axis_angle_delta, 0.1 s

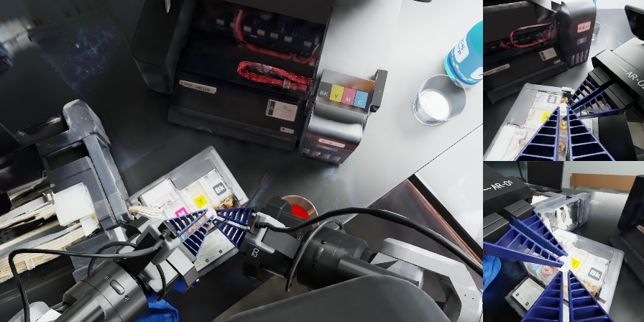R 271 19 71, 60 74 -31, 78 -63 0, 8. L 271 31 99, 43 -81 -40, -88 -47 0, 11. Camera 171 6 929, 20 -6 -98, -28 -96 0

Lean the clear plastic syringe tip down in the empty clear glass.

right position: -0.1 0.1 0.2; rotation: 0.92 -0.09 0.39 0.3; gripper: 0.0
left position: -0.1 0.0 -0.2; rotation: 0.87 0.48 -0.08 0.4; gripper: 0.0
